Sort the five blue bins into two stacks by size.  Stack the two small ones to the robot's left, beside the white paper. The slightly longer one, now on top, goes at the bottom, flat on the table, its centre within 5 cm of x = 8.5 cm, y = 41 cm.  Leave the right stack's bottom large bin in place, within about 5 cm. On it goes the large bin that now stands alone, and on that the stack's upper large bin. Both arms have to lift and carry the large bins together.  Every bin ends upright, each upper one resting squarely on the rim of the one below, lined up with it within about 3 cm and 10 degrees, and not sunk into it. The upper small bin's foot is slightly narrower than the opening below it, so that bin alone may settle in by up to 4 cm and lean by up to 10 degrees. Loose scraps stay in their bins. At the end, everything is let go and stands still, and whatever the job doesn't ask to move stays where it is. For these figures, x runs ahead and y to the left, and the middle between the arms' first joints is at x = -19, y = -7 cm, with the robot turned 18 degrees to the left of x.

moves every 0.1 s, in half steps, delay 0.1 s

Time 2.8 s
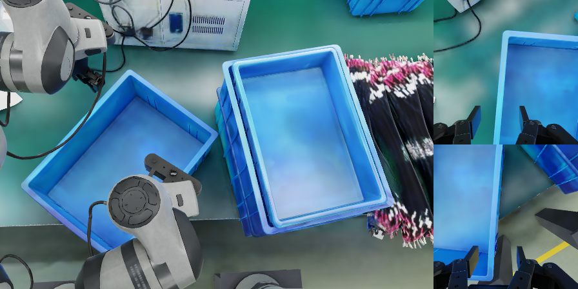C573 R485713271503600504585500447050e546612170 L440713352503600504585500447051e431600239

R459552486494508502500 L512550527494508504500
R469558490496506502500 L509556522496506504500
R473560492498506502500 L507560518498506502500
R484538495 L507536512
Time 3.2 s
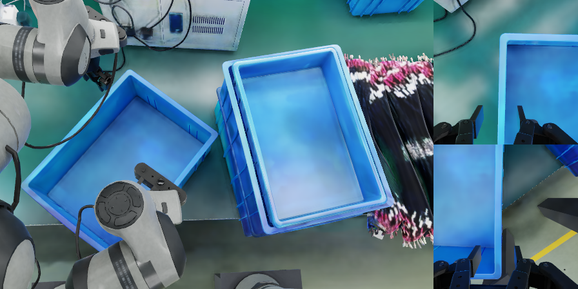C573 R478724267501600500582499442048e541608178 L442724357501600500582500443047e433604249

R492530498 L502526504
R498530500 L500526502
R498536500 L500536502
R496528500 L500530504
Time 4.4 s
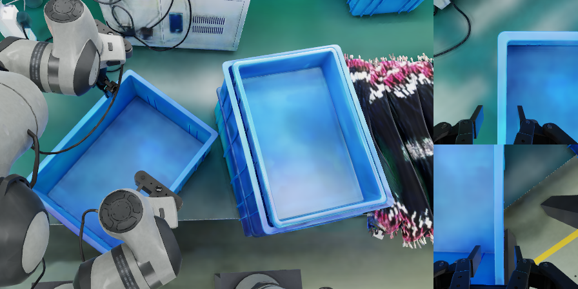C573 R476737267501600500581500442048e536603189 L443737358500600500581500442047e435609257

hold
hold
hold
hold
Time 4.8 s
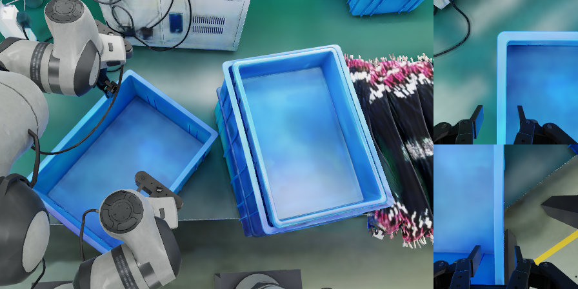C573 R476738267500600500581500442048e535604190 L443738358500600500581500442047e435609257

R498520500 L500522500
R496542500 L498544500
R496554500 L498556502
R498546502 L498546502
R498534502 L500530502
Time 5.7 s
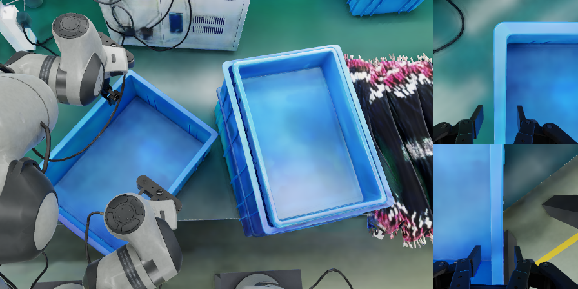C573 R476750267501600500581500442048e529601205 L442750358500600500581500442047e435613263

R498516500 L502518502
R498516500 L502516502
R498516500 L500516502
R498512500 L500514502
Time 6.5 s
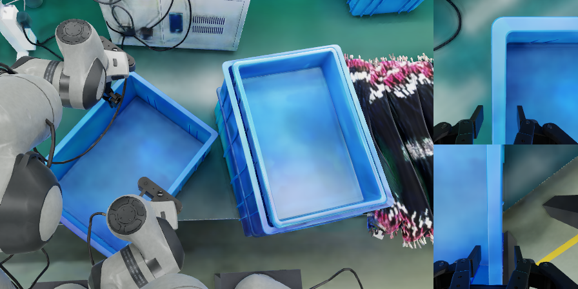C573 R476754267501600500581500442048e527601212 L443755358500600501581500442047e436615265

hold
hold
hold
hold
R500500500498500500460 L500500500498500500460
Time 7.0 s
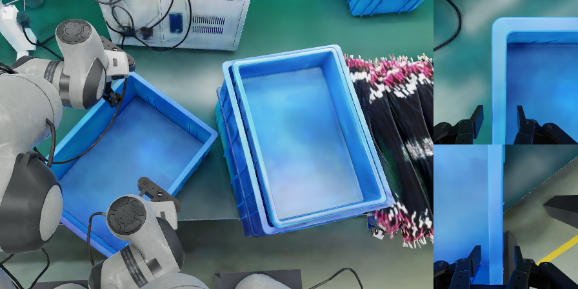C573 R476754267500600500581500442048e527600212 L443755358500600500581500442047e436615265

R500500500498500500460 L500500500498500500460
R500500500500500500460 L500500502500500500460
R498500498500500500464 L500500500500500500466
R498500498500500500473 L500500498500500500477
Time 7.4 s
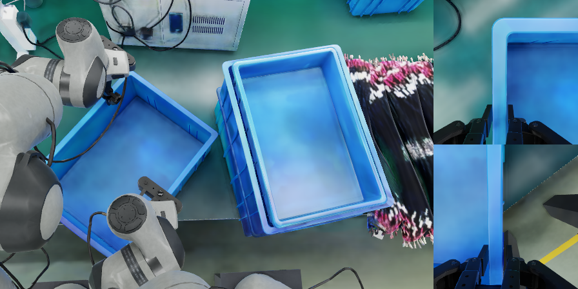C573 R476755267500600500581500442022e528600213 L443755358500600500581500442020e436616266

R498498502500500502482 L500500498500500500483
R500496502500500502483 L500500498500500500483
R500496502500500502483 L500500498500500500483
R498498502
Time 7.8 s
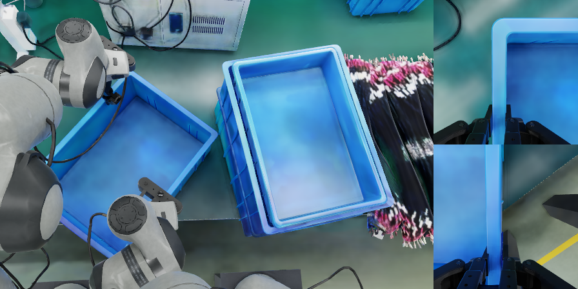C573 R476754266500600500581500442018e528600213 L443755358501600500581500442018e436616266

R496498502
R496498504
R496498504
R500474506 L496474498
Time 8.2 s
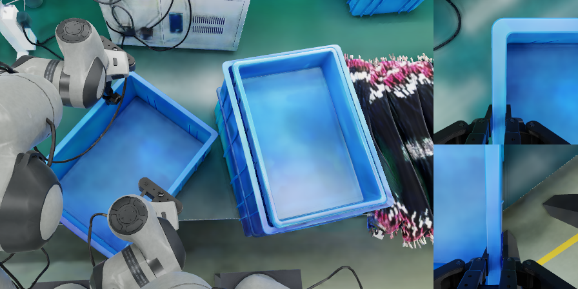C573 R476754266500600500581500442018e529600212 L443755358501600500581500442018e435615265

R504450508502496500490 L494450498500496502490
R529454518502482500490e526502430 L473454490500482502490
R550476527502470498490 L457480480498470500490
R563502542500466500490 L451504477498464500490
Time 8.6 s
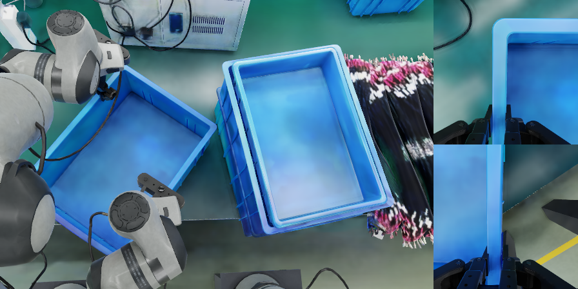C573 R479748268500600501586500450018e532600204 L439748357500600500586500449018e434612261

R561500551498466500490 L453500481500464500490
R555496553500464500490 L455492477500464500490
R551498551500464500490 L458494468500464500490
R528500530500480500490 L477496479500480500490
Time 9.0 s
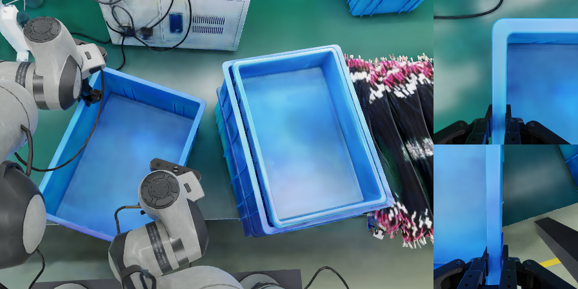C573 R491748278500600500597500474018e534599208 L428749352500600500597500474018e432610259

R528500534500480500490 L481496481500480500490
R532496542502472500490 L476496473500472500490
R528496538500478500490 L479494475500478498490
R518502533498484500490 L487494483502484500490
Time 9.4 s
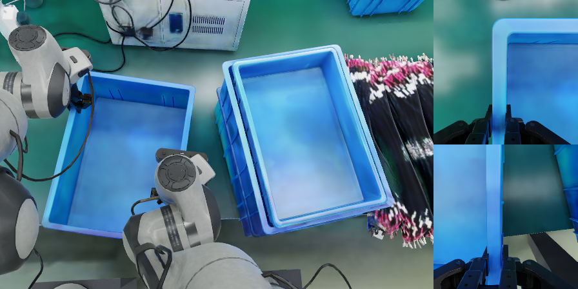C573 R498748285500600500600500491018e536598214 L422749347500600500600500492018e431609257

R516504531500482500490 L487500483500482500490
R518504533500480500490 L487502479500480500490
R512502527500486500490 L493498486502486500490
R505508514502494500490 L498506494500494498490
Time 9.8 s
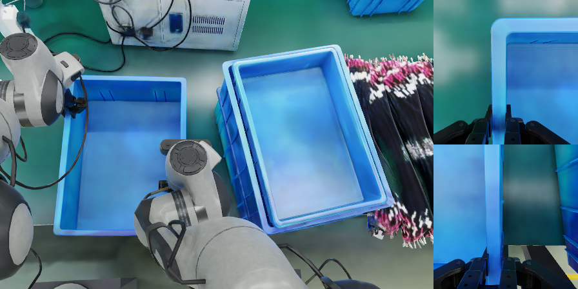C573 R502749291500600499600500504018e537598221 L419750343500600500600500504018e430608255

R498514504 L502512498
R498518502 L504516500500498500490
R498514506500498500490 L504512504
R498506504 L504504504
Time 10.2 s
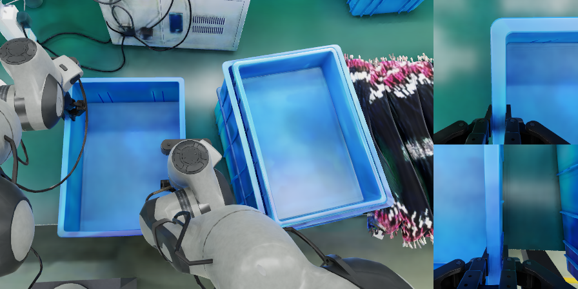C573 R503752292500600500600500506018e539598227 L419752342500600500600500506018e430608256

R496504502 L502504504
R494506500 L502506504
R496510500 L504508504
R496510500 L504508504
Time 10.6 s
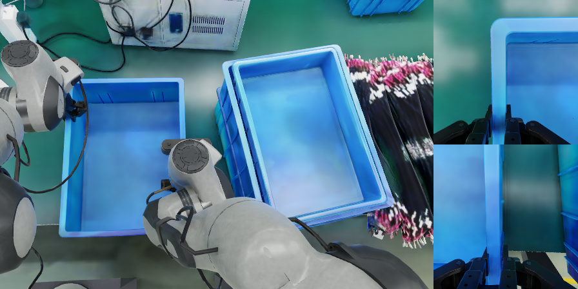C573 R503754293500600499600500506018e540598230 L418754342499600500600501506018e431609257

R496504502 L504502504
L504500504
L504500504
L504500504
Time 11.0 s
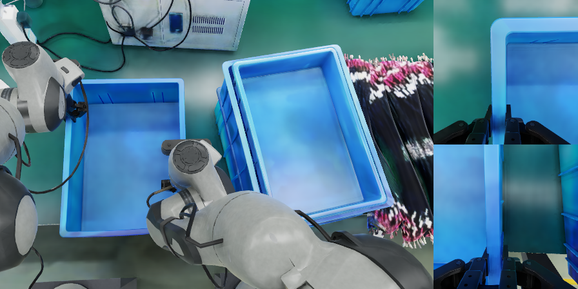C573 R503755293500600500600500506018e541598233 L419755342499600500600501506018e431609257

L504500504
L504500504
L506500502
L506500502
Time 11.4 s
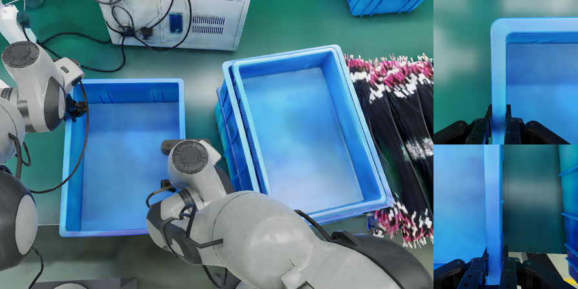C573 R503755293500600500600500506018e541598233 L418755343499600500600501506018e431609258

L504500502
R498500500500500500529 L504500502500500498529
R498500500500500500529 L506500502500500498529
R498500500500500500529 L504500502500500498528
R506502494498500498520 L496500500500500500518
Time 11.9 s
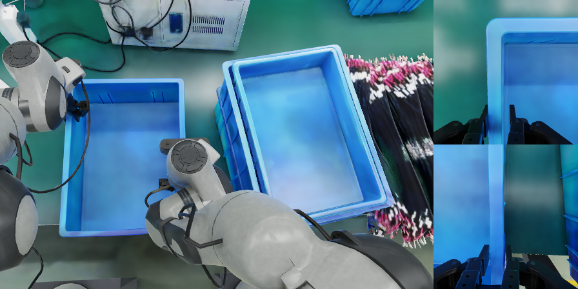C573 R502754293499600500600501506030e541598233 L420755343500600500600500506032e431609258

R506502496500500498511 L494500500500500502509
R504500498 L498500500
hold
hold
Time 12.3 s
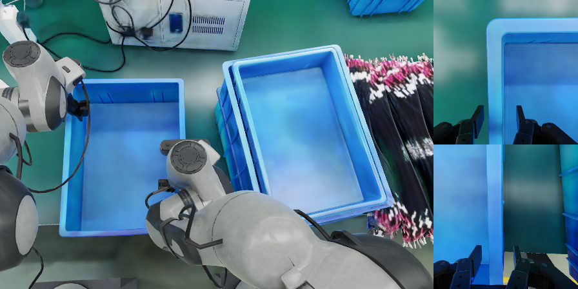C573 R502754293500600500600500506046e541598233 L419755343500600500600500506046e431609258

hold
hold
hold
hold
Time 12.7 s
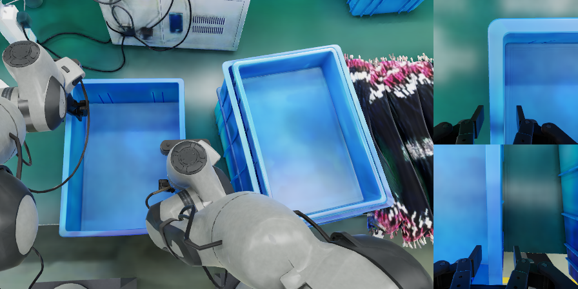C573 R502754293500600500600500506046e541598232 L419755343500600500600500506046e431609257

hold
R500474500 L500474500
R500448500 L500446498
R496414498 L500414496
R496404496 L498402494
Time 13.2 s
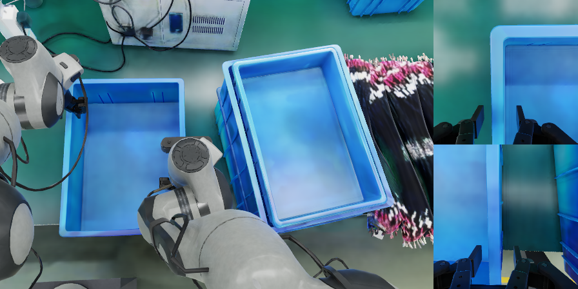C573 R503747293500600501600500506046e537598220 L419748343500600501600500506046e430607253

R502400500496500502505 L498400494498498500505
R502400498496500502505 L500398496498498500505
R500396498498500500506 L500396496498500500505
R502396496 L500398496
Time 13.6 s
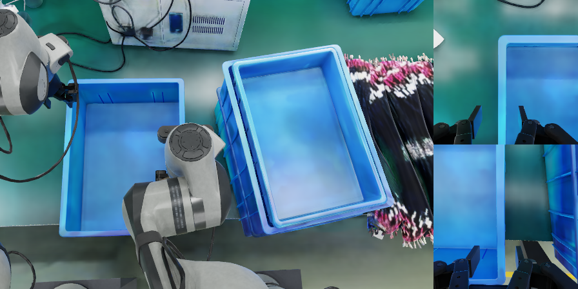C573 R502727293500600501600500506051e535601196 L419727343500600501600500507051e429601241

R506398498 L502398494
R510398501 L506398496
R531406508500498500500 L529404490502498500500
R549412513502498500500 L549414485504498500500
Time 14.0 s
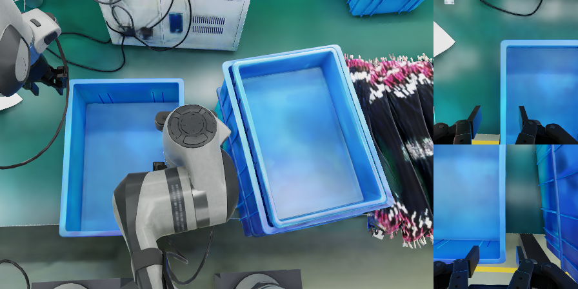C573 R503705294500600501600500507052e537606183 L420706343500600501600500507052e427598230

R563446518504498500500 L565446480506498500500
R563468520504498498500 L563470480504498500500
R561486521504498498500 L559488483504498500500
R563490520506498500505 L563490484506498502505
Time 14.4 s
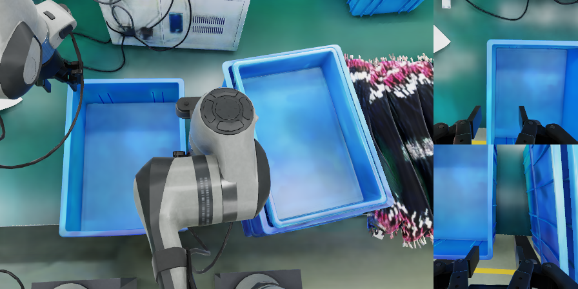C573 R514695297499600504600500508052e537608179 L433695340500600504600500508052e428596222

R565496520506498500505 L567494482508498502505
R565502520506498500500 L567500482506498502500
R565500522506498500500 L565500484506496500500
R567500522506498500500 L563498484506496500500
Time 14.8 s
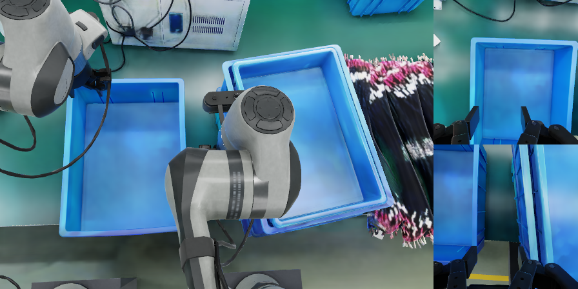C573 R527694302499600509599500510057e537608178 L447695337499600509599500510058e429596217

R565500520506498500500 L563498482506498500500
R563500522506496500500 L565498480506498502500
R565500522 L565498484506498502500
R565502522504498500500 L565498482506498502500
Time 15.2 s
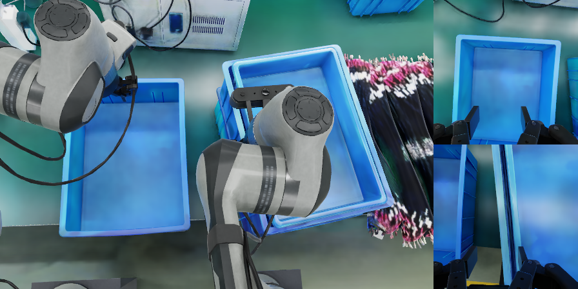C573 R539694306498599514599500512057e537608179 L460694334499599513599500512058e430596215

R563502522506498500500 L563500484506498502500
R563500522506498500500 L563498484506498502500
R563502520504498500500 L565498484506498502500
R565502524504498502500 L563498484506496502500
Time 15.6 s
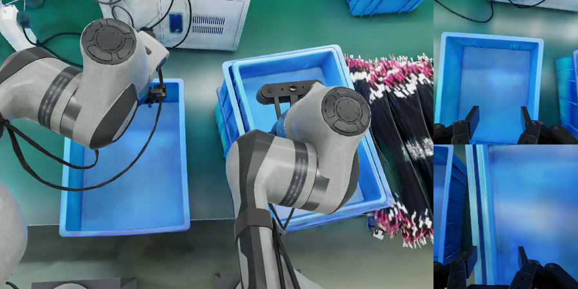C573 R552694311498598518599500514057e538606182 L474694331498598517599500513058e432596214

R567500524506498500500 L563500484506496500500
R565500522504498500500 L565500486506498500500
R563500520504498500500 L565500486506498502500
R565500524504498502500 L565498486506498502500
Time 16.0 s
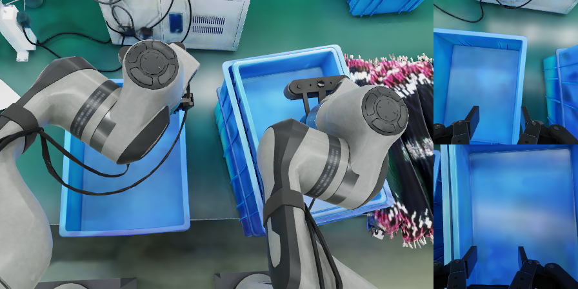C573 R565694315497598522599500515057e539603188 L488694327497598522599499515058e434596213

R565500522506498500500 L565500486506498502500
R563502522504496500500 L563500488506496502500
R563502522504498500500 L565500488506496502500
R565500522504498502500 L567498486506498502500
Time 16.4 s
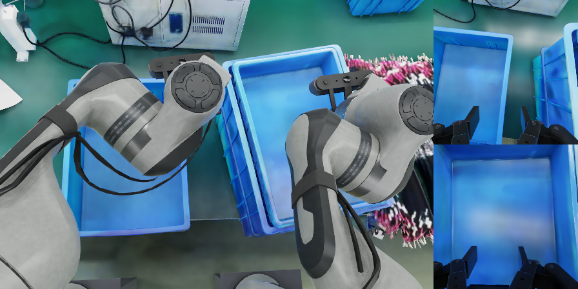C573 R577694320495596526598500517057e542601194 L502694324496596526598499517058e436596215

R567500522506498502500 L565498486506498502500
R565500522506498502500 L563498486504498502500
R563502520504498500500 L563500488504498502500
R561502523504498502500 L565498488506496504500
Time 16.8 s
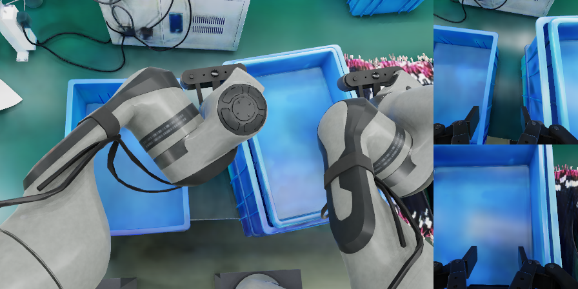C573 R591693324494595530598500519057e547598200 L516694321495595530598499519058e440597219

R562500525504498502500e534492534 L565498486506496504500
R561502521504498502500 L561498486504498502500
R539502514 L534498494
R529502510502498500504 L524500497502498502504
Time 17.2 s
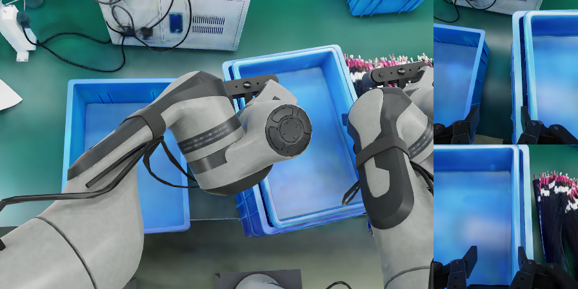C573 R602693329493594533598500520057e552597207 L529694318494594533598499520058e444598224

R527500510 L528498494
R535502510502500502500 L534498492504498502500
R527504508 L524498497
R520502507502498500500 L516500497
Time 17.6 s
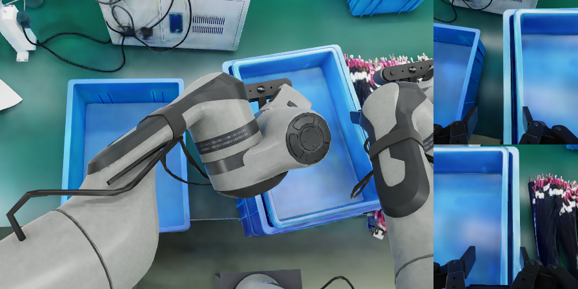C573 R607693331492593535598500521061e555596210 L535694317493593535598500521062e446599227

R516502505 L516500495
R516502505 L514498497502500502500
R516502505 L512498497
R516502505500500502500 L514498495
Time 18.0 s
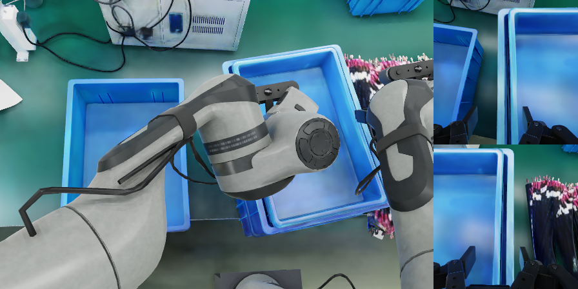C573 R610693332492593536598500522061e556596212 L538694317493593536598500521062e447599228

R516502503 L512500497
R510504501 L506498500
R504502500
hold
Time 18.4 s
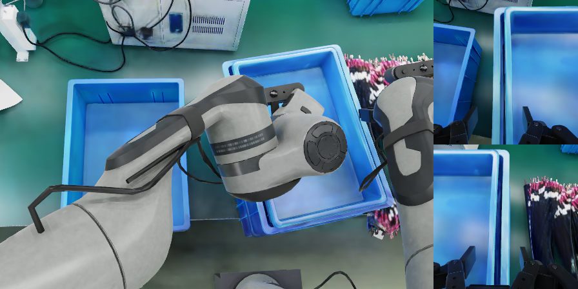C573 R612693332492593537598500522061e557596213 L540694316492593536598500521062e448600229

hold
hold
hold
hold
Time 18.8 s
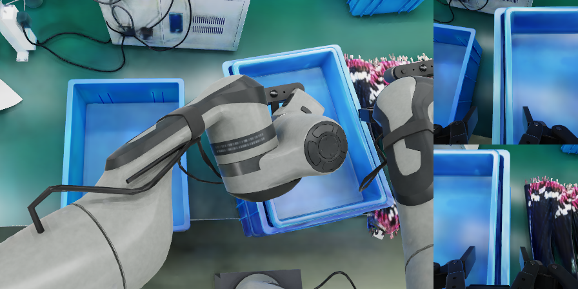C573 R612693332491593536598500522061e557596213 L540694316492593536598500521062e448600229

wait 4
R500518500494500496500 L500518500492498498500
R500536500486500495500 L500536500486498497500
R500556504478500495500 L502558502478500495500
R502556504476500495500 L504560502476500493500
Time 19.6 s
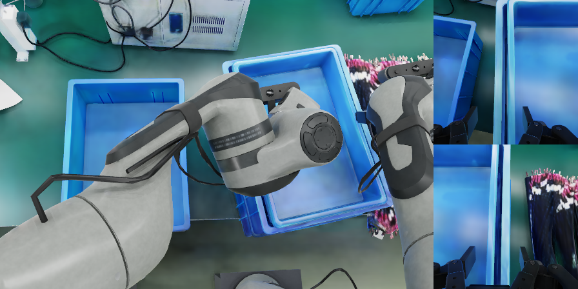C573 R612699332493595529598500522061e558596217 L539698316493595530597501522062e449601232

R502534502484500497500 L504538500484500495500
R500526502492500496500 L504528502492502496500
R500526498494500498500 L504528498494502498500
R500536498494500498500 L504536498492500496500
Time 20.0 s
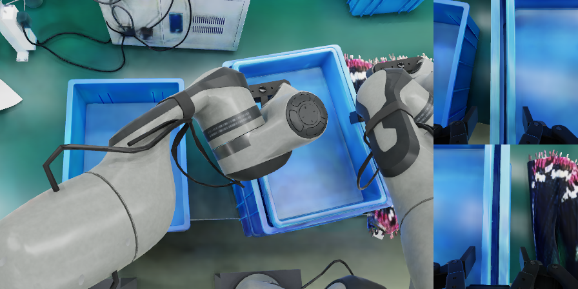C573 R612707332495598519598501522061e560596225 L539706316495598520598500522062e450602237

R500522504 L504526504494500496500
R500514502498500498500 L502516502
R500514498 L502514498496500500500
R500518500496500498500 L502520498
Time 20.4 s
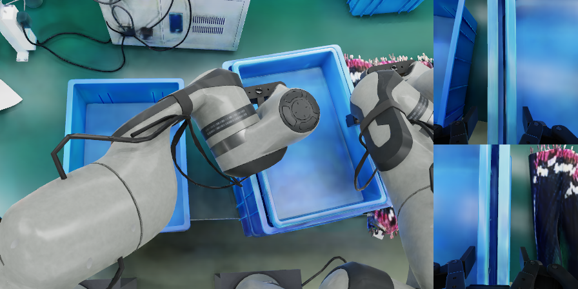C573 R613711332496599516598500522061e561597228 L539711316496599517598500522062e451604239

R500516502 L504520502
R498514502 L502516502498500498500
R500514502498500498500 L502516502
R500514500 L502514500
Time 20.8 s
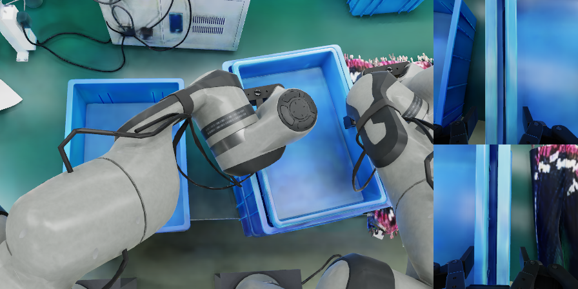C573 R613715332497599514598500522061e562597230 L539715316496599515597500522062e452604241

R500506502 L502508500
hold
hold
hold
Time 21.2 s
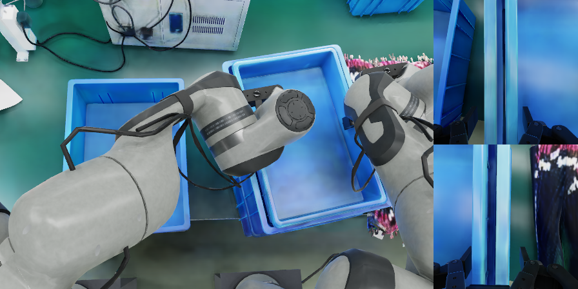C573 R613716332497599513598500522061e562597231 L539716316497599514598500522062e452605242

hold
R498500500502500500460 L500502502498500500460
R498500500500500500460 L500502500498500500460
R498500500500500502460 L502502500498500500460
R500500500500500502460 L502500500500500500460
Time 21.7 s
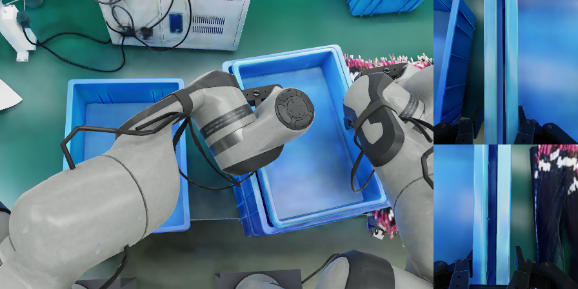C573 R612716332497599513598500522045e562597231 L539716316497599514598500522043e452605242

R502500502500500500460 L500500500500500500462
R504500502500500500460 L500500500500500500463
R504500502500500498460 L500500500500500500463
R504500502500500498460 L500500500500500500463
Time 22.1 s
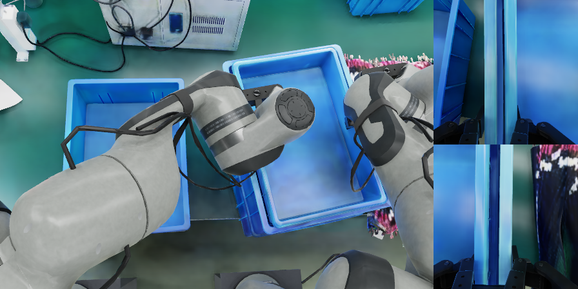C573 R612716332496599513598501522040e562597231 L540716316497599514598500522037e452605242

hold
hold
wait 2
R504474502 L500474500
R502448502 L500448500
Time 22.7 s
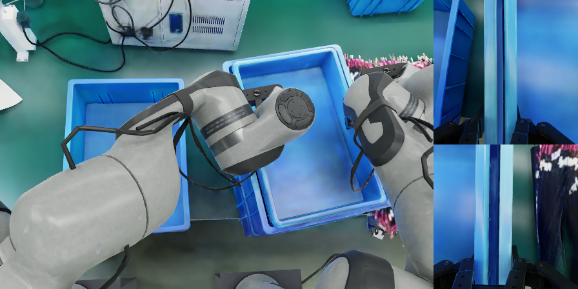C573 R612716332497599513598500522040e561597230 L540716316497599514598500522037e452604241

R475432491502506500490 L468432506500506500490
R447434481502512500490 L438434510500512500490
R426468472500514500490 L416468511500514500490
R431488476500514498490 L420490511500514500490
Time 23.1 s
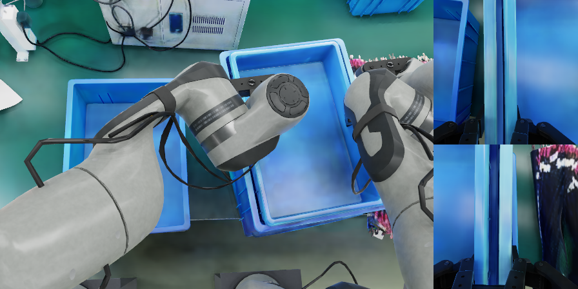C573 R606706329497599513599501517040e558596222 L532706317498599513599500517037e448601235

R443494477502512500490 L435496512502512500490
R441492479502512498490 L435490512502512500490
R435490478502514500490 L429488512502514500490
R435490478502514498490 L429490512502514500490
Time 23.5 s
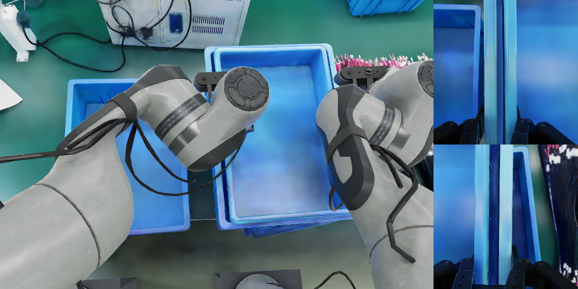C573 R592706325498599513600501507040e553596213 L518706319499599513600500507037e443599229

R437492478502512500490 L433490512502512500490
R439490477502512500490 L435490512502512500490
R437492480502512500490 L435490514500512500490
R435490478502514498490 L433490514500514498490
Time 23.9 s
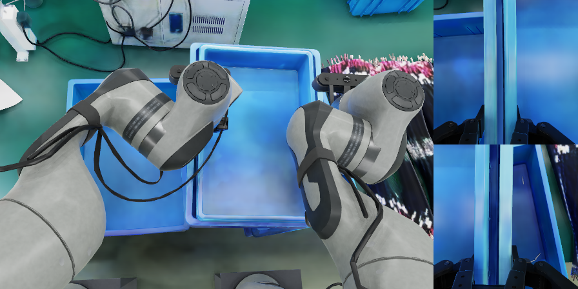C573 R579706320500599513600500498040e548597205 L505707321500599513600500498037e440597223

R435490476502514500490 L435490514502514500490
R437490478502512500490 L437490512502512500490
R437492478502512500490 L437490512502512500490
R435492478500514500490 L437490514502514500490
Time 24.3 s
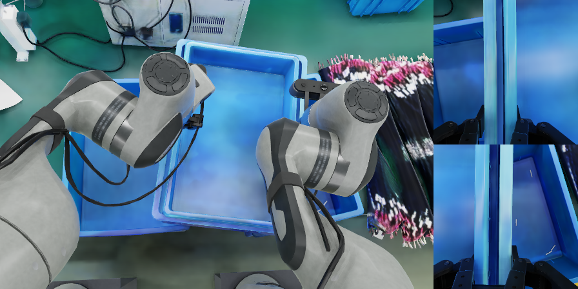C573 R566706315501599513599500489040e544599196 L492707324501599513599500489037e437596219

R435492478502514500490 L437490514502512500490
R437492478502512500490 L439490512502512500490
R437492478502512500490 L439490512502512498490
R437492478500512500490 L441490511502512500490
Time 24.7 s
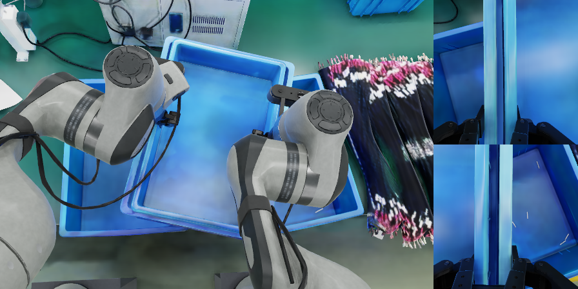C573 R553706311503599513598500479040e541602189 L480707326503599513598500480037e434596216

R435492478500512500490 L439488514502512500490
R437492478500514500490 L443488513502512500490
R437492478502512500490 L443490513502512500490
R435494478502512500490 L443490511502512500490
